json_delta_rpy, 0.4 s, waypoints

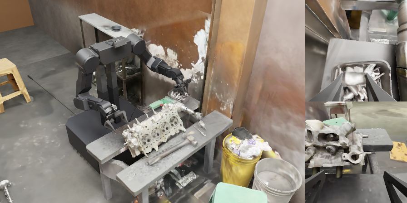R 371 -232 117, 93 -1 -38, -2 -100 -2, 99. L 344 400 74, 56 8 -82, 10 -99 -3, 36. Camera 1494 -986 1219, -61 56 -56, 67 74 0

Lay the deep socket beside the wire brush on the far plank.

{"left": {"position": {"x": 72.4, "y": -18.7, "z": 34.6}, "rotation": {"roll": -0.9, "pitch": -4.6, "yaw": -5.1}, "grip": 0.23}}
